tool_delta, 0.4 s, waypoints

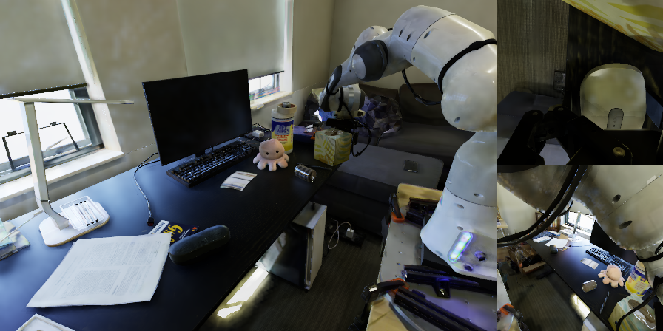R 437 507 1177, 0 100 1, -85 0 52, 79. Camera 510, -2 44 90, 100 5 0

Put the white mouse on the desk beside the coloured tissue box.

R500501495501501500509
